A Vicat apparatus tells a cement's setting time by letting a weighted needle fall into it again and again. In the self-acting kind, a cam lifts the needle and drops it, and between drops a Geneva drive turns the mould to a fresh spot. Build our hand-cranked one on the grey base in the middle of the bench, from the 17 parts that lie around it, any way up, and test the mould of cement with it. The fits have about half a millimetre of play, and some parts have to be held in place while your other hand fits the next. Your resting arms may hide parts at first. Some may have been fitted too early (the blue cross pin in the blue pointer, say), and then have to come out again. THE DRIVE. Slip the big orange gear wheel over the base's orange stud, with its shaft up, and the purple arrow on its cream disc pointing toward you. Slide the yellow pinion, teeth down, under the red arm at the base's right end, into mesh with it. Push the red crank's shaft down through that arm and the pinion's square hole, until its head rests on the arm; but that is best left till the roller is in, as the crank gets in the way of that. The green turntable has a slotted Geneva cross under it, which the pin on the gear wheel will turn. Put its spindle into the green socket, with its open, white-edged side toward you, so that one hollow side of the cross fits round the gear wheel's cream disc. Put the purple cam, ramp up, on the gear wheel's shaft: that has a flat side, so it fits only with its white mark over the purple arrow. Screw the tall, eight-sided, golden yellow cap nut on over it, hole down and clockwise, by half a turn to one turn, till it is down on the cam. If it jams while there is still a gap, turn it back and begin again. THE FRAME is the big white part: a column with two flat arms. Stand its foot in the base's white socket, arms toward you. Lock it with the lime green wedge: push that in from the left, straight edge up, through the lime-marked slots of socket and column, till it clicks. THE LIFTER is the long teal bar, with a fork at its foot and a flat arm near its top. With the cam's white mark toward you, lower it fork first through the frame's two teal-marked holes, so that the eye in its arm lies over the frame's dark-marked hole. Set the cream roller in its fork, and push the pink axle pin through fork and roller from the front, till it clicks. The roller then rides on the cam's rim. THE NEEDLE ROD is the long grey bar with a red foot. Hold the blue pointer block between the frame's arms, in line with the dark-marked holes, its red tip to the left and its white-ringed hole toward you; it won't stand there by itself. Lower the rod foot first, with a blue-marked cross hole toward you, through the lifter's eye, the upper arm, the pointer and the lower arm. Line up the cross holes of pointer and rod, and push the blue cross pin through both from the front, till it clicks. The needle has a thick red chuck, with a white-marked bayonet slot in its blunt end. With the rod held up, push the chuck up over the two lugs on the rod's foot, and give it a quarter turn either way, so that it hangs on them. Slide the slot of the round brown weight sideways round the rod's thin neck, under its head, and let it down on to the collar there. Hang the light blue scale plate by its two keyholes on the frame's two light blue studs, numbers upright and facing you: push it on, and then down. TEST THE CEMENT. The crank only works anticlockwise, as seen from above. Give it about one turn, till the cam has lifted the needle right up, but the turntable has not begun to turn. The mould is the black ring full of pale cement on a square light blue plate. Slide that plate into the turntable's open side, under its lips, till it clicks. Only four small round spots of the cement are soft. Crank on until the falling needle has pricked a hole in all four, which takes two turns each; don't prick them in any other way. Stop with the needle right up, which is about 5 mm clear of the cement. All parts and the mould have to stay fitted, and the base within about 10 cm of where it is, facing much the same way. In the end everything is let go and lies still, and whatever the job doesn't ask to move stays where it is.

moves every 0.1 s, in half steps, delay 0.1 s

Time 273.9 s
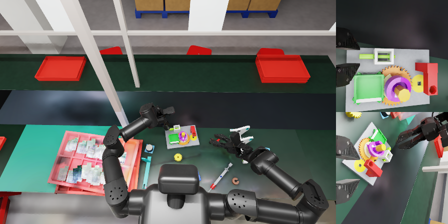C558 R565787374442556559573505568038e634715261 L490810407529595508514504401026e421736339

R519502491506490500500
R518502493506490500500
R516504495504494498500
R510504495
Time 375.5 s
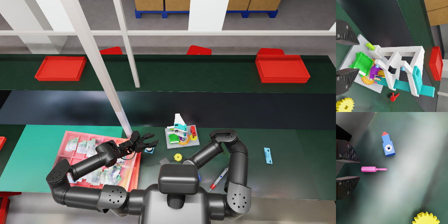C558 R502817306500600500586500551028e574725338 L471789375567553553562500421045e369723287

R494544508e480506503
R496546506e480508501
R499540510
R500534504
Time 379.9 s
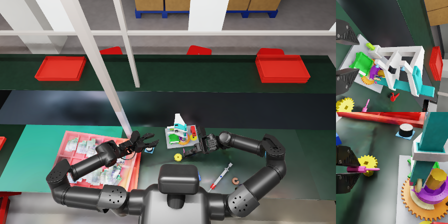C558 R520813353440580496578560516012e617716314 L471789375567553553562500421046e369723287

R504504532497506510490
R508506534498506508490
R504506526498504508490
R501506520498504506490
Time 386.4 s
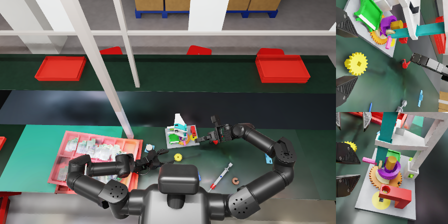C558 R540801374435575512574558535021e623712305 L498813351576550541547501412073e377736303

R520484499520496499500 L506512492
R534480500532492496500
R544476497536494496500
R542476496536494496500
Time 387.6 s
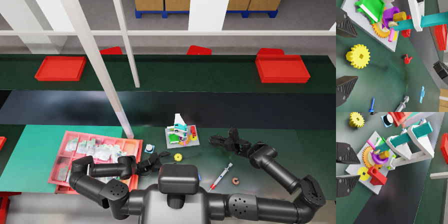C558 R562789373438561549569515570021e634717266 L500815349577550540546500411073e379740303

R512498497508500500500
R514496497512498497500
R516496495510498497500
R514496497510498499500
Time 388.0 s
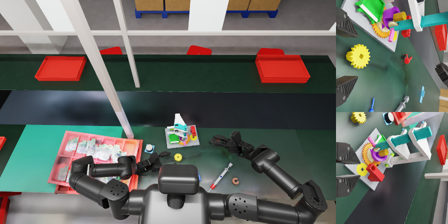C558 R565788372438557554568506573021e634718261 L500815349577550540546500411073e379740303

R512494497510498499500
R516498497510498497500
R512498499506498500500
R506502498
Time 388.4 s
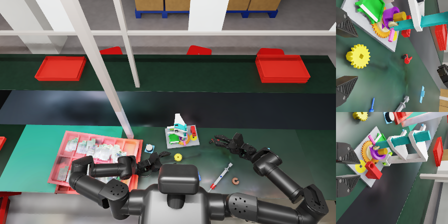C558 R568786372437553556567500574021e634718258 L500815349577550540546500411073e379740303

hold
hold
hold
L506500504
L512502507
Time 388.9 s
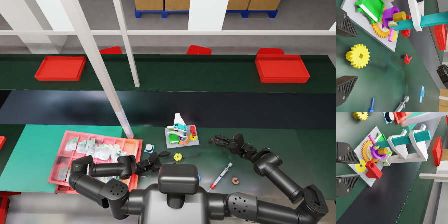C558 R568786372437553556567500574021e634718257 L500815349577550540546500411073e379740303

L527506514
L537510520
L539512520
L533514518
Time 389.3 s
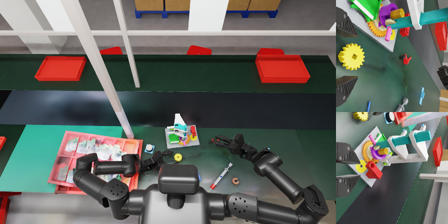C558 R568786372437553556567500574021e634718257 L506817352577550540546501411073e383743308

L527516514
L523516513
L512508507
L504502502
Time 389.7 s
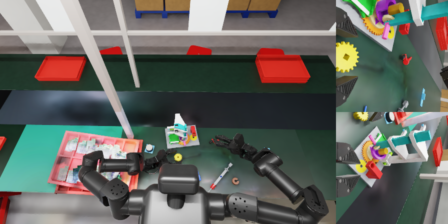C558 R568786372437553556567500574021e634718257 L511820355577550540546501411073e388746312

L502500500500500498460
L502498500500502498460
L502498498500502500460
L500498500500500500460
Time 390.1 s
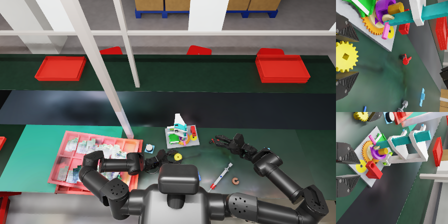C558 R568786372437553556567500574021e634718257 L511820355577550540546500411057e388746313

L500498500500500500460
L502498500500500500460
L500494500
L500488498
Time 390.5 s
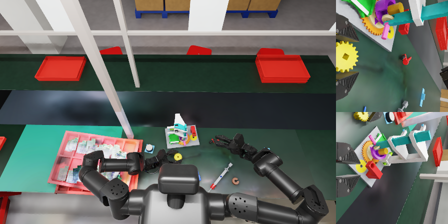C558 R568786372437553556567500574021e634718257 L511820355577550540546501411057e388746313

L500474500
L500462502
L502448504
L502444502e483484487
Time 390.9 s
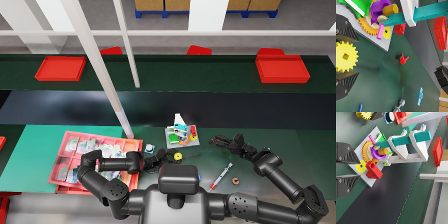C558 R568786372437553556567500574021e634718257 L511816354577551539546500411057e386744312

L502462502e487494489
L502486500
hold
hold
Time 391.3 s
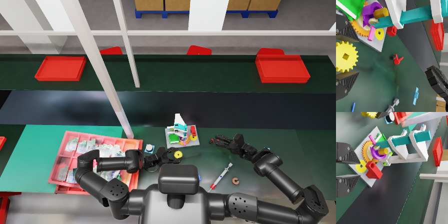C558 R568786372437553556567500574021e634718258 L511809355577550540546501411057e384742311

hold
R494500500496500500500 L500498500504502500490
R490500499492500502500 L500496500510504501490
R474496498482496507508 L498492498522506505490
R464498496475496510508 L498488496531508508490
R460494500473496510509 L498486494533508508490
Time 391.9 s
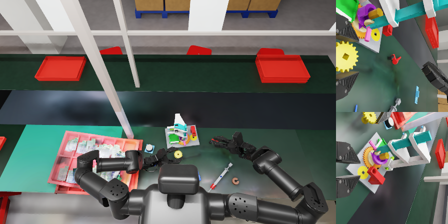C558 R565787370434557550566512574025e634718261 L511807355577547543542513410057e384742310

R458496498469494512506 L498484496537510508490
R458496498469494512507 L498488496537510510490
R458496498469494512505 L498488496535510510490
R458496498469494512507 L500486496535510508490
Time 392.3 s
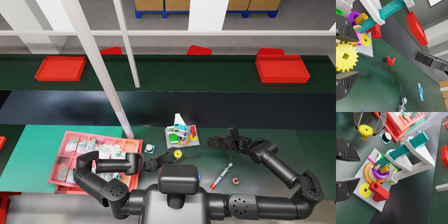C558 R556788368427560533561536571033e634716272 L511804354577540549534539414057e383741309

R460498500469496510506 L498486496537510508490
R458498498467496510500 L498486496537510510490e495506488
R458498496467494512500 L498486496535508510490e495506488
R458500498469494512500 L500484496535508508490
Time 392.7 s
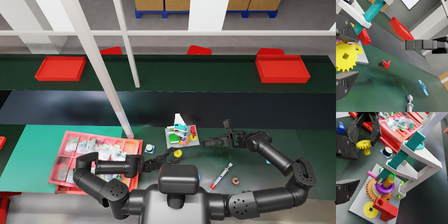C558 R546787366421559515554558561039e631714286 L510801354579531553525563426057e382741308

R460502496469496510500 L500484494537510508490
R460504494467496510500 L498488494537510508490
R458504494467494512500 L498486496535510508490
R458506494467494512500 L498488498535510510490
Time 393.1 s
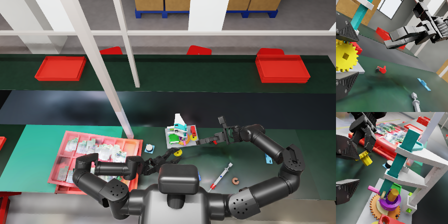C558 R538787365415553499546576546039e626713300 L511797353581521554516582444057e382741308

R460506494465496510500 L496486498537510510490
R460506494465496510500 L498486496537510510490
R458506494467494512500 L498486496537508510490
R476506495480496505500 L498492496520506505490e497506490
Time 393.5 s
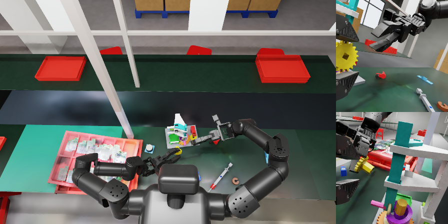C558 R529787363411542483537589526039e617713313 L510794353584513553506595468057e382740308

R480506497484498503500 L500494496516506503490e495506490
R476502497480498507500 L498492500524506505490
R472504496478496507500 L498492500522506505490
R484506497488498503500 L498498498512502503490
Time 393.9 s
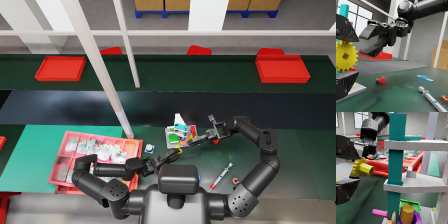C558 R524787362409535477532593516039e611715320 L510792352586508551502598481057e381740306

R488504499490500503500 L498498500510502503490
R488502499488500503500 L500496496512504503490
R484502497488498503500 L500496498512504503490
R484502497488498505500 L498498500512504503490
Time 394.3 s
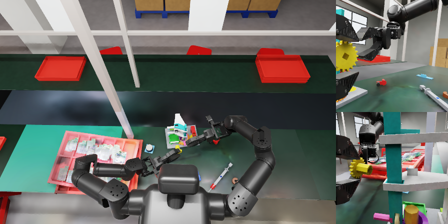C558 R521787362408529472529596506039e606718324 L510791352587505549500600491057e381740307

R484502499488498505500 L498496500514504503490
R486504499490498503500 L498496498512502503490
R492502498 L498500498506502502490
hold
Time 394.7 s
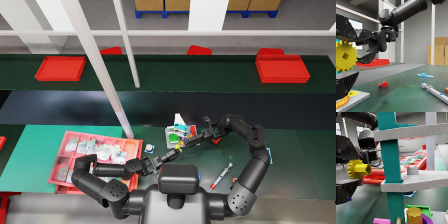C558 R518787361408524469526597500039e601719327 L510790352588503548498600499057e381740307

hold
hold
hold
R494504498
R486504497
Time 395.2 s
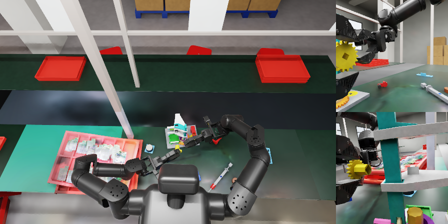C558 R518787361408525469526597499039e601720328 L510790352588503547497600500057e381740307

R471508492
R463510488
R471506488
R475504491
